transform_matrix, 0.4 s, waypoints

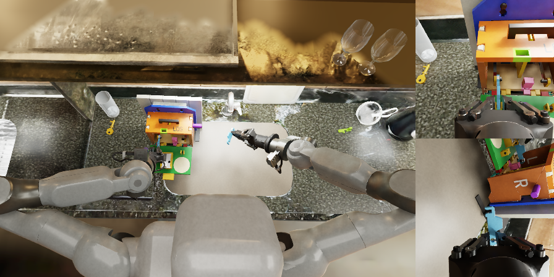R 456 -121 136, 44 69 -57, 37 44 82, 14. L 385 186 152, 60 -3 -80, -3 -100 1, 15. Camera 50 -5 1217, 33 -1 -94, 1 -100 1
right matrix: -0.816 0.373 0.441 0.456 0.574 0.436 0.693 -0.121 0.066 0.819 -0.570 0.136; gripper: 0.014
left matrix: 0.796 -0.034 0.604 0.385 -0.021 -0.999 -0.028 0.186 0.605 0.010 -0.797 0.152; gripper: 0.015

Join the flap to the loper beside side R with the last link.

right matrix: -0.797 0.415 0.440 0.447 0.592 0.390 0.705 -0.111 0.121 0.822 -0.556 0.143; gripper: 0.000
left matrix: 0.797 -0.033 0.603 0.384 -0.021 -0.999 -0.028 0.186 0.604 0.010 -0.797 0.152; gripper: 0.014
